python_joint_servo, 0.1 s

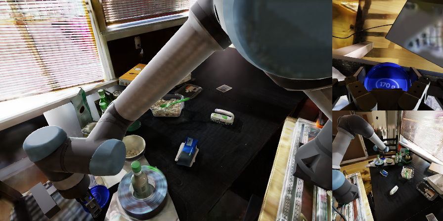R joints -150 -40 85 -135 -90 -59, 540 470 9, -1 0 -100, 100 -2 -1, 78. Camera 191 499 542, 50 -63 -60, -80 -60 -4
arm.servo_j([-2.615, -0.690, 1.481, -2.358, -1.567, -1.028])
arm.gripper.move(0.078)

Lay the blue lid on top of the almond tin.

arm.servo_j([-2.620, -0.700, 1.486, -2.354, -1.566, -1.034])
arm.gripper.move(0.058)
